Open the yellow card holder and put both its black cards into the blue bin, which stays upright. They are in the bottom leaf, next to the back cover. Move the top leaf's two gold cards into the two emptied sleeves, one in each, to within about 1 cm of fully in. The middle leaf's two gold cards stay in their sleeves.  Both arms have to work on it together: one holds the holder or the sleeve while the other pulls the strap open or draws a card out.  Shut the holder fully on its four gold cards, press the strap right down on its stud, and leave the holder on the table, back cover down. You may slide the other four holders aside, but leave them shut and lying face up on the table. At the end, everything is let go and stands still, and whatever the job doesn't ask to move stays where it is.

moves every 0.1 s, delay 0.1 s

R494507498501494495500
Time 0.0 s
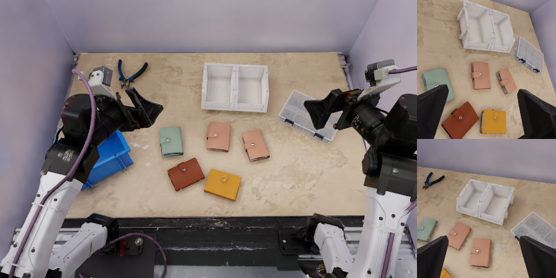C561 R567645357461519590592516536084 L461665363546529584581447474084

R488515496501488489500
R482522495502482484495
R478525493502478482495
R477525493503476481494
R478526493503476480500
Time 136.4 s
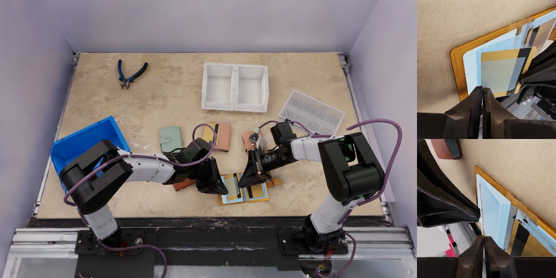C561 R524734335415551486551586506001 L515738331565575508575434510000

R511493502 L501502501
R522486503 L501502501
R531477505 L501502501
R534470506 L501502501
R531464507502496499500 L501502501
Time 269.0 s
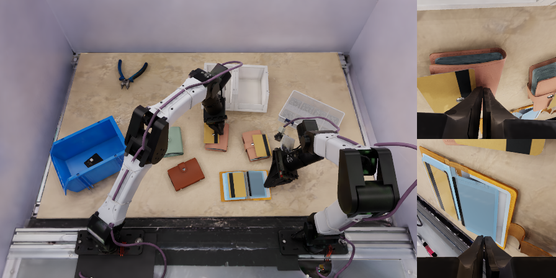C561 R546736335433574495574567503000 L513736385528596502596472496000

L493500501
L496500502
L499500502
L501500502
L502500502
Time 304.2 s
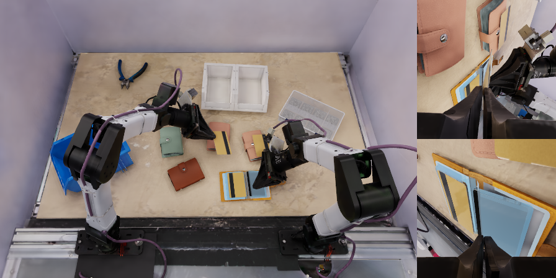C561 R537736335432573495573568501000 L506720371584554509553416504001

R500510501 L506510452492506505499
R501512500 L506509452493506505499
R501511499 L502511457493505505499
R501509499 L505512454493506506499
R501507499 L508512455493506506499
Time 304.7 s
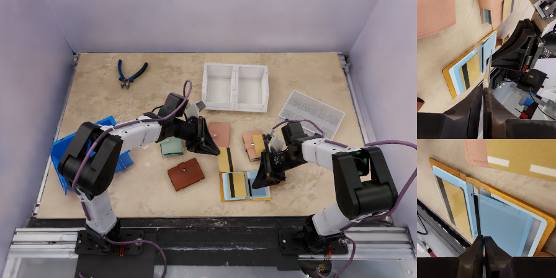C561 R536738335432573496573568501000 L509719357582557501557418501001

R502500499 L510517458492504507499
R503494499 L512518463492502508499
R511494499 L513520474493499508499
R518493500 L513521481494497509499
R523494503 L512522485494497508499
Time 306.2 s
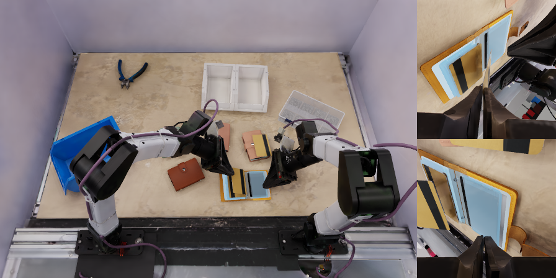C561 R545736335433574496574567501000 L520728343575566494566425502001

L506509499
L505507499
L505507499
L504507498
L502505499
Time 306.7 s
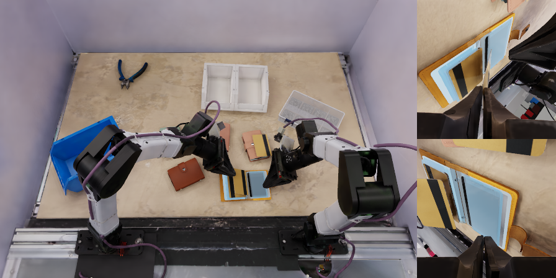C561 R545736335433574496574567502000 L522729343575566494566425503001

L501502499
hold
hold
hold
hold
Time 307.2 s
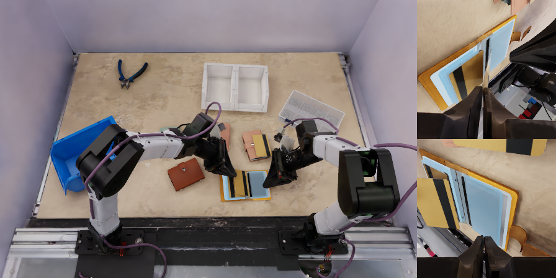C561 R545736335433574496574567502000 L522730343575566494566425505001

R501505500 L501502500
R502508500 L503503501
R502509500 L504503501
R502509500 L506504502
R502510500 L507504503
R502509500 L508504504
R502508498 L508505504
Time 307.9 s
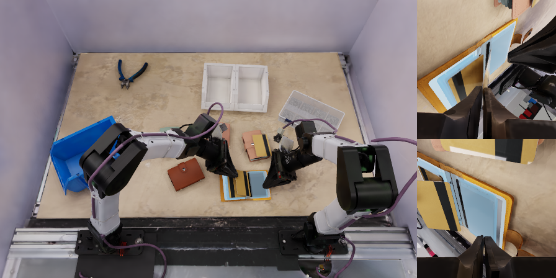C561 R545738336433574495574567501000 L524732343575566493566425504001

R502506497 L506503503
R502505496 L503501502
R502504496
R502504495
R501503496
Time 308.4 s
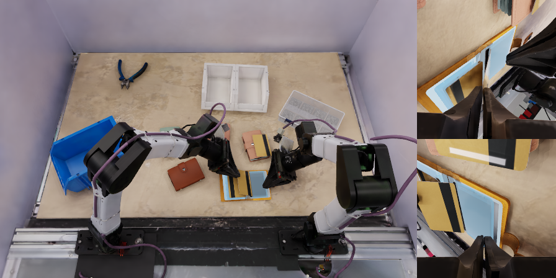C561 R545739336433574495574567502000 L525733344575566493567425504001

R501502498
R501502498
R501502498
R501502498
R501502498
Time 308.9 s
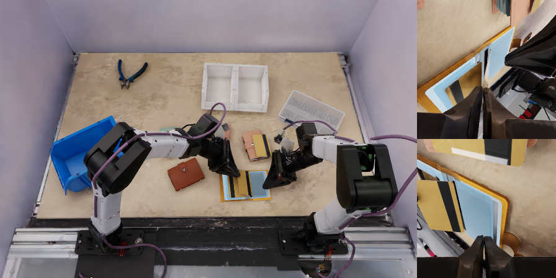C561 R545739336432573496573568501000 L525733344575566493566425504001

R502502499
R502502499 L500501500
R502502499 L500502500
R502502499 L500503500
R502502499 L499505499499500501500
R502502499 L499506499
R501502499 L499507498
L499506498
L499506498
L499506499
L499506499
L499506498
L499506498
L499506499
L499506498
L499506499
L498506499
L498504498
L498502498
L498500498500500501500
L497498498
L497498498
L497498498
L497499498
L497499498
L497499498
L497499498
L497498498
L497499498
L497499498
L497499498
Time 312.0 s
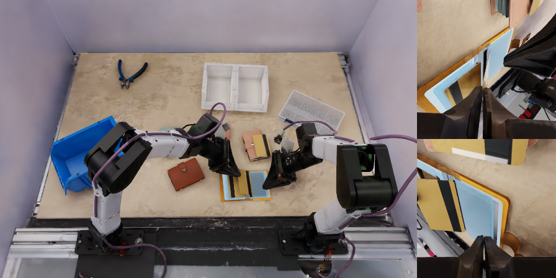C561 R545739335432573496573568501000 L526733344575566493566425504001

L498498498
L498498498
L499497498
L499497498
L500498498
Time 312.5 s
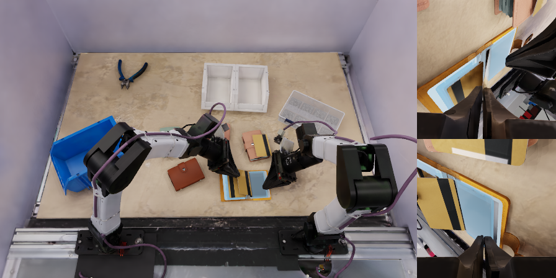C561 R545739335432573496573568501000 L525733344574567494567426505001

L500499498
L500500498
L500501498
L500501498
hold
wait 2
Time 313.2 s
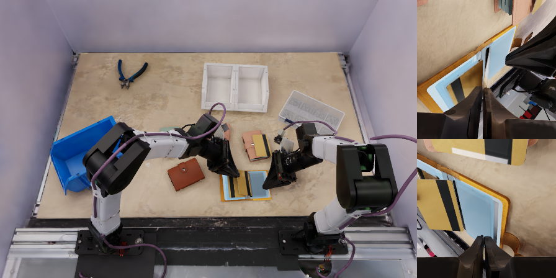C561 R545739335432573496573568501000 L525733344574567494567426505001

hold
hold
hold
L502499500
L502499500
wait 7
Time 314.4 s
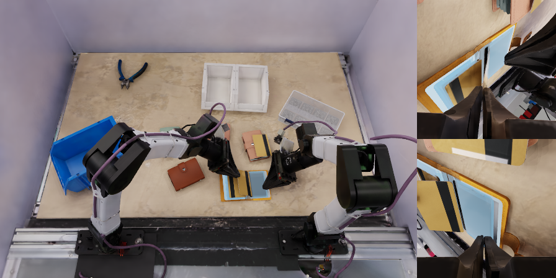C561 R545739335432573496573568501000 L525732343574566493567426504001

L501502501
L500503501
L500504501
L500505501
L500506500
L499506500
L499506500
L499506499
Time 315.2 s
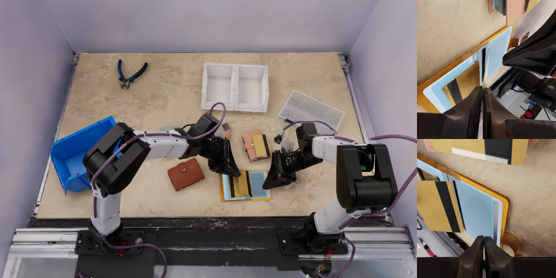C561 R545739335432573496573568501000 L526732344575566494566425504001

L499507499
L499506499
L498506499
L498505499
L499503499
L499502499
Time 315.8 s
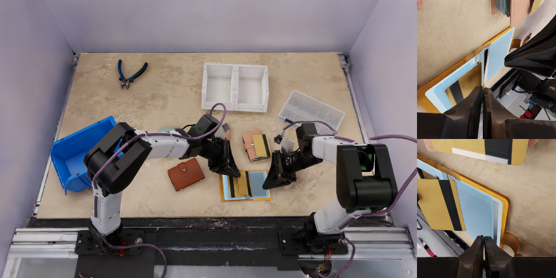C561 R545739335432573496573568501000 L526733344575566494566425504001

L499502500
L499502500
L499502499
L499502500
L499502500
L499502500
L499502500
L499502500
L499502500
L499502500
L498502500
L499502500
L499502500
L499502500
L499502500
L499502500
L499502500
L500503499
L501504498499500502500
L502504499
L503504499
L504504499
L505503500
L506503500
L507503501
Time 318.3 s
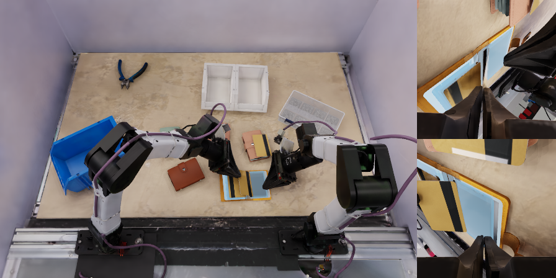C561 R545739335432573496573568501000 L526733343576565493565425504001

L507502501
L507501501
L506501501
L506501501
L505501501
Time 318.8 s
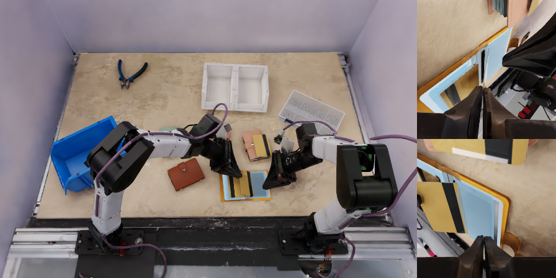C561 R545739335432573496573568501000 L527733343576565491565424504001

L505502501
L505501501
L505501501
L505502501
L505501501
L508501501502498500500
L512502502502498499500
L515502502502498497500
L517503503502498496500
R502501500 L517503503502498495500
R502501500 L516503503502498495500
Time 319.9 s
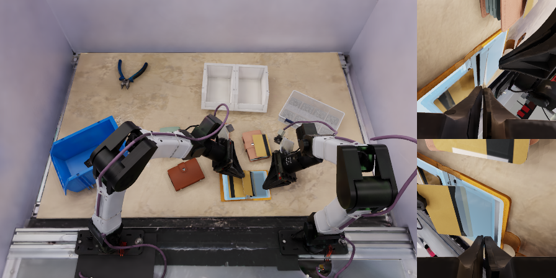C561 R545739335432573496573569501000 L530733343578562491563422504001

R502502500 L514503503503498495500
R501502500 L513503503503498495500
R501502500 L513503503503498495500
R501502500 L512503503502497496500
R502503501 L510502502502497497500
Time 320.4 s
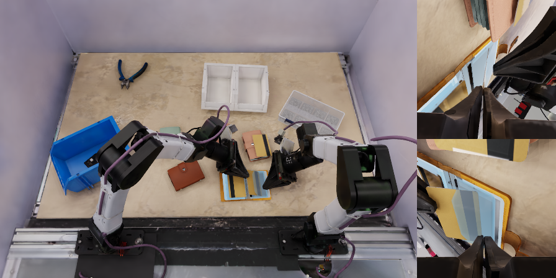C561 R545739335431573496573569501000 L533734344582557491557418503001

R502503501 L507501502502497499500
R502503501 L505501502502497500500
R502503501 L504501502
R502503501 L504501502
R501503501 L504501502
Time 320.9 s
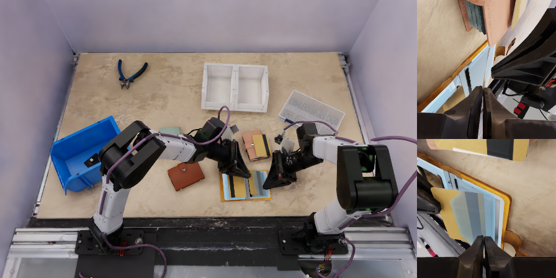C561 R545739335431573496573569501000 L535734344583555492555417503001

R501503501 L503501502
R501503501 L502501502
R502503501
R501503501
R501503501
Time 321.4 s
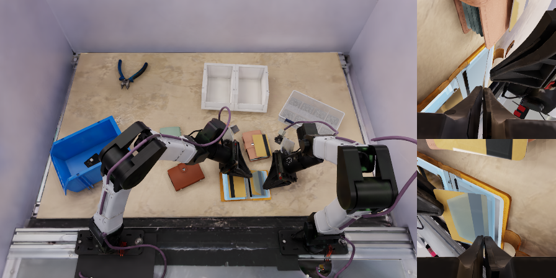C561 R545739335431573496573569501000 L536734344583555494555417503001

R501503501
R501503501 L499501502
R501503501 L498501502500500500514
R501503501 L498500502500500500509
R501503501 L498500501500500500514
R501503501 L498494498499502498505
R501502502 L497491498500503497505
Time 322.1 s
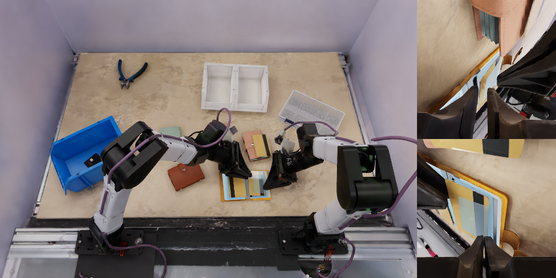C561 R546739335432573495573568500000 L535737345581558497558419504012

R500502502 L494491497500503496500
R500501502 L491488497499503496500
R500501502 L488483496500504496500
R500501502 L485479494499503499500
R500501502 L483475494499503500500
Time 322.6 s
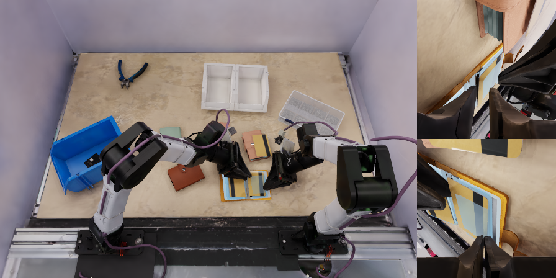C561 R546739335432573495573568500000 L534737344581558497558419505015

R500496502 L486476493501502507494
R500490502 L490478494503502513494
R505481513501500501518 L494480494504501518494
R508474523501500502518 L499478497505500519500
R507474525502500503516 L501478497505501514500
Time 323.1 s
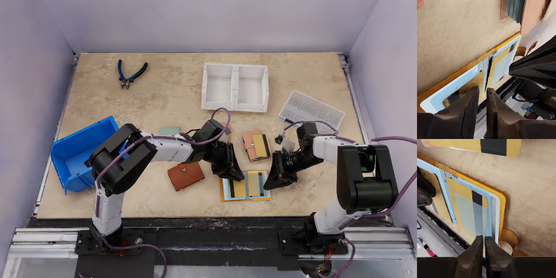C561 R547738336433574495574567501009 L528736342571571497571430508008

R504477524500501505514 L499480496505501515500
R500480517498501507512 L497481497505500517500
R495487512497501507509 L501480498505500518493
R490493510499501507500 L503482497505500518493
R489493506499501507500 L500488498503500513500
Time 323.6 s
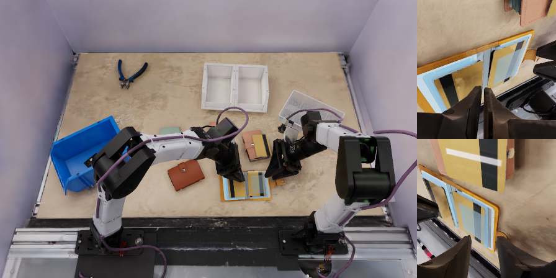C561 R550736343435576495576566503030 L529733340553585501585447506001

R490491506500502507500 L499499498501500509500
R491489506500502507500 L499505498499500505500
R491488505500502507500 L504502499
R491488505500502507500 L509498499
R491488505500502507500 L512495500500501497500
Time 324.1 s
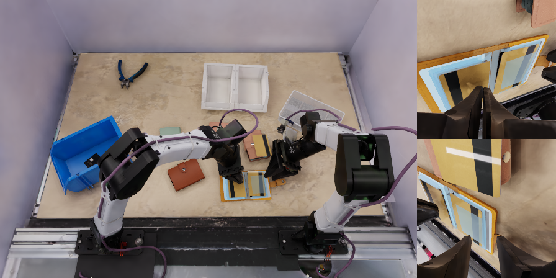C561 R549737343435575494575566502030 L527736340542591503591458505000

R491488505500502507500 L513495501500501496500
R492489505500502506500 L514496502500501496500
R493491504501502505500 L515494503500501495500
R495493504501501503500 L514494502500501495500
R498496502 L513494502500501496500
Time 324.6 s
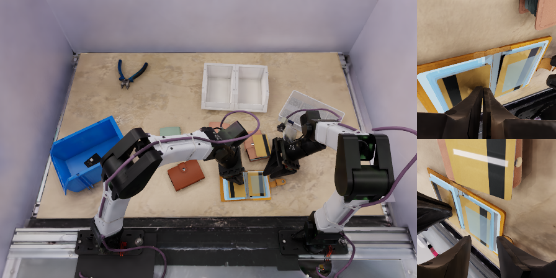C561 R548735344431572495572569501030 L528737339541591503591458505000

R499498501 L511494501500501496500
L511494501500501497500
L510494501500501497500
L509494501500501497500
L507493501500501497500
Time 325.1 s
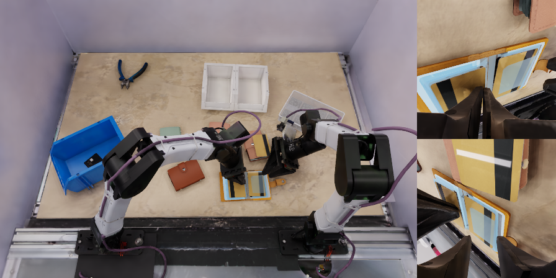C561 R547734345430571496571570500030 L530738340542591503591458505000

L505493501
L504493501
L503494500
L501496499
L501497500
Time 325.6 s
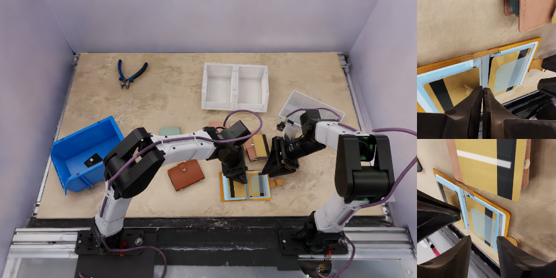C561 R547734345430571496571570501030 L531737340544590503590456504000

L501497500
L500498501
L500498501
L500498501
L500498501
L500498501
L500498501
L500498501
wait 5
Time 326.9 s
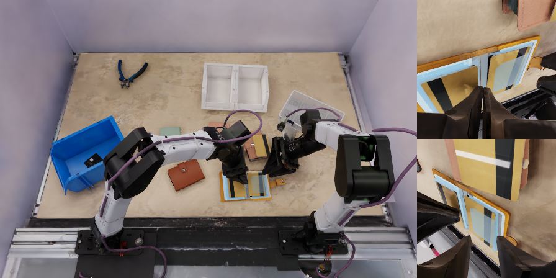C561 R547734345430572496572570501030 L531737340544590502590456504000

L502499500
L504500500
L505500500500501500500
L506502499
L505506498
L503511496499502502500
L500514494498502503500
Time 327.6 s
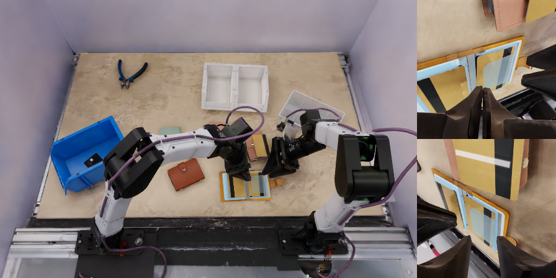C561 R547734345430572496572570501030 L534734341547588504588453503000

L499515493498502503500
L499514494498502503500
L499514494498502503500
L499514494498502503500
L499514494498502503500
L498512494498501503500
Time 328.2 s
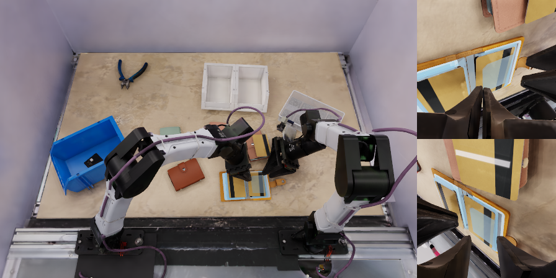C561 R547734345430572496572570501030 L534735341546589504589454503000

L499507496
L499502498
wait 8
L499502500
L500503500
L501504500
L501506500
L502507500
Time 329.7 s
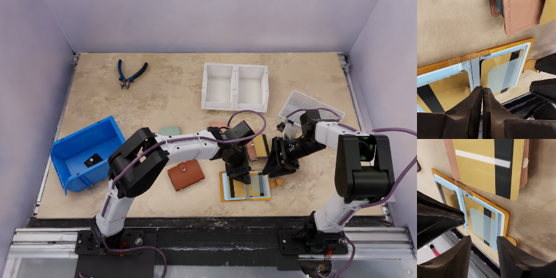C561 R547734345430572496572570501030 L534737340544590502590456503000

L502506500
L503506501
L504505501
L504504501
L504504501
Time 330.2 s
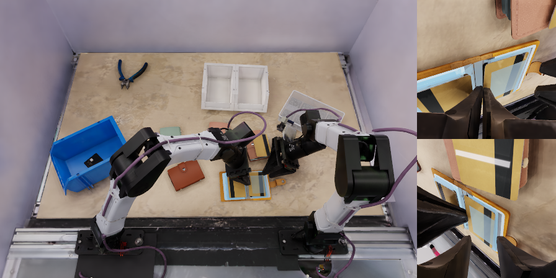C561 R547734345430572496572570501030 L534739339543590501590456503000

L503503502
L503502502
L503502502
L503502502
L503502502
L503502502
L502502502
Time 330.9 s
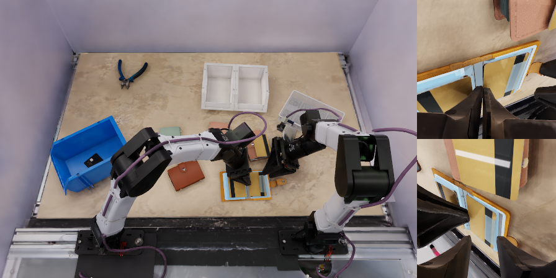C561 R547734345430572496572570501030 L534739339544590501590456503000

L501502501
L500502501
L499502501
L499502500
L498502500
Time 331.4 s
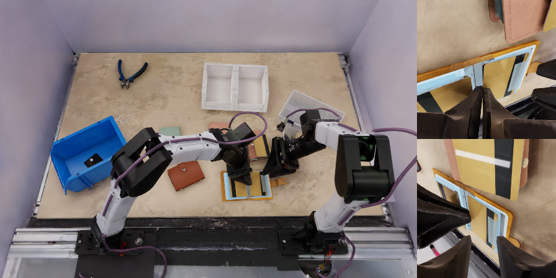C561 R547734345430572496572570501030 L535739340545589502589455503000

L498502500
L498502500
L498502500
L498502500
L498502500
L498502500
L498501499
L499501499
L499501499
L499501499
L499501499
L499501499
L498501499
L499502499
L499503499
L499504499
L499505499
L499504499
L499504499
L499504499
L498504499
L499504499
L499504499
L498504499
L498504499
L498504499
L499504499
R500501500500500495500 L498504499
R500503500500500489500 L498504499
R500505501501499483500 L498504499
R501505503502500479500 L498504499
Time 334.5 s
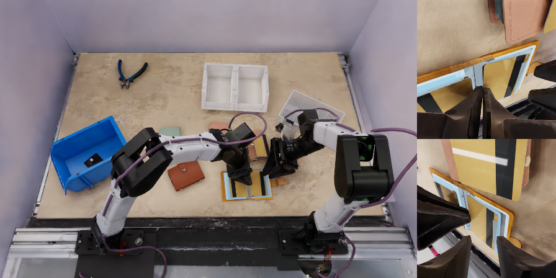C561 R546735343434575494575567501030 L535740340545589502589455503000

R504505506503501478494 L498504499
R505505509504502477494 L498504499
R506505512504503477494 L498504499
R505504514505503477500 L498504499
R506501514505503483500 L498504499
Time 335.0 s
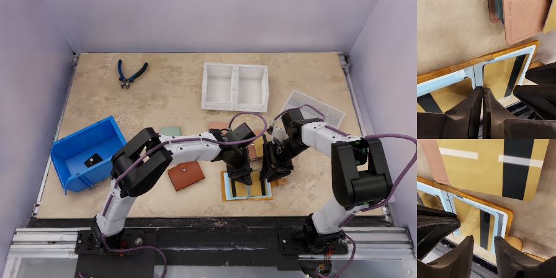C561 R546738341454588491588547504023 L535740340545589502589455503000

R506500514505503488500 L498504499
R506498513505503493500 L498504499
R505497513504503495500 L498504499
R502496512504502497500 L498504499
R501496512504501498500 L498504499
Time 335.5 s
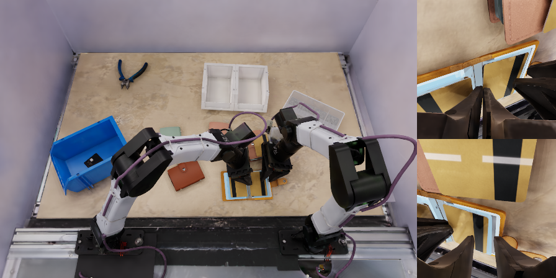C561 R547739342464593492593536503023 L535740340545589502589455503000

R500496510504501499500 L498504499
R500498506 L498504499
R500499503 L498504499
R500499502 L498504499
L498504499
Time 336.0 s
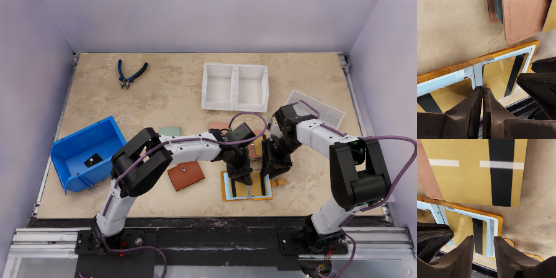C561 R547739345466594495594534503023 L535740340545589502589455503000

L498504499
L498504499
L498504499
L498504499
L498504499
R499501499 L498504499
R499503499 L498504499
R499504499 L498504499
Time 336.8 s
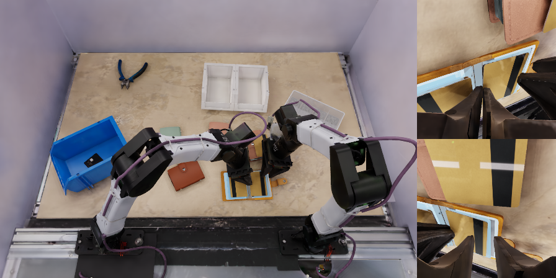C561 R547739345466594497594535503023 L535740340545589502589454503000

R499505498 L498504499
R499507497 L498504499
R499508496 L498504499
R499508494 L498504499
R500508493497500499500 L498504499
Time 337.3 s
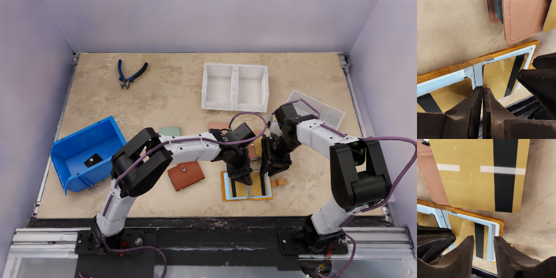C561 R547739347465594499594535504023 L535740340545589502589454503000

R499508492496500499500 L498504499
R498507491496500499500 L498504499
R497507491496500499500 L498504499
R497507492496500499500 L498504499
R498507493496500499500 L498504499
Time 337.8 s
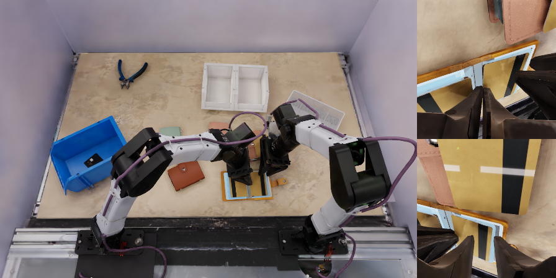C561 R545739346465594499593535505023 L535740340546589502589454503000

R498507493496500499500 L498504499
R499507494496500499500 L498504499
R500508494496500499500 L498504499
R501508494496501499500 L498504499
R501507495497501499500 L498504499
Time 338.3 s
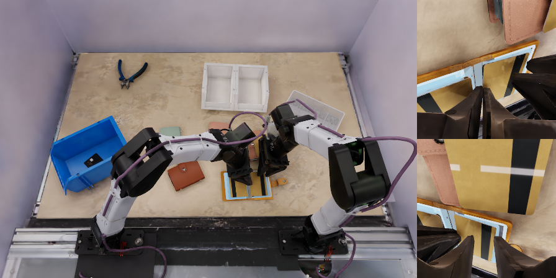C561 R545739346465594498593535505023 L535740340546589502589454503000

R501507495497501499500 L498504499
R501507495497500499500 L498504499
R501506495 L498504499
R501505495 L498504499
R501505495 L498504499
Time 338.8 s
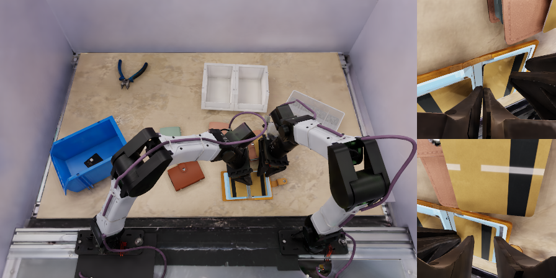C561 R545739346465594498594535504023 L535740340546589502589454503000

R501505495 L498504499
R503502495 L498504499
R504498496498500498500 L498504499
R508498496498500494492 L498504499
R512498496498500491492 L498504499
R511498497498500491494 L498504499
R509498498499500492500 L498504499
R508499500500500493500 L498504499
R506501501500500494500 L498504499
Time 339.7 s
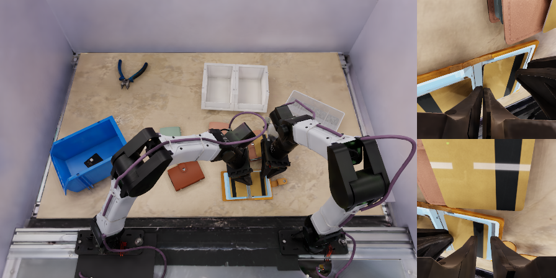C561 R547740345471596497596529504015 L535740340546589502589454503000

R504502501500500496500 L498504499
R502503501 L498504499
R501503501 L498504499
R501502502 L498504499
R501502502 L498504499
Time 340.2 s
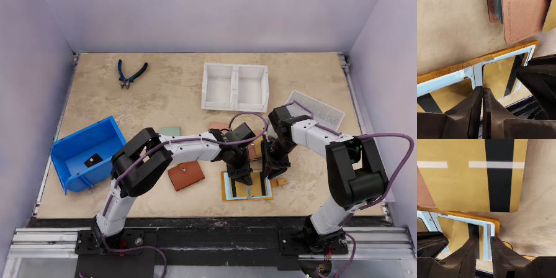C561 R548741344474597496597526503015 L535740340546589502589454503000

R501502502 L498504499
R500502502 L498504499
R500501502 L498504499
R501501502 L498504499
R501501502 L498504499
R501501501 L498504499
R500501502 L498504499
R500501502 L498504499
R499501501 L498504499
R498501501 L498504499
R497500501501500500506 L498504499
R496500501501500501506 L498504499
R495500501501500502509 L498504499
R495500500501499502505 L498504499
R496500500 L498504499
R497500500 L498504499
